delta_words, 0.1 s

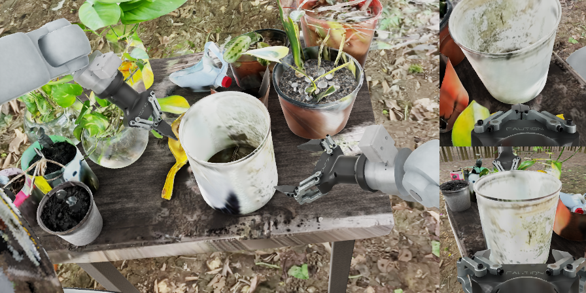R 4 737 475, -74 50 45, 52 0 86, 101. L -229 749 583, 53 82 -19, -48 11 -87, 0. Camera 867, -14 80 59, 99 17 0

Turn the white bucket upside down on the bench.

R left 11 down 11 away 4 ccw 1 L right 6 up 9 away 13 tipnear 7 ccw 10 tipright 4
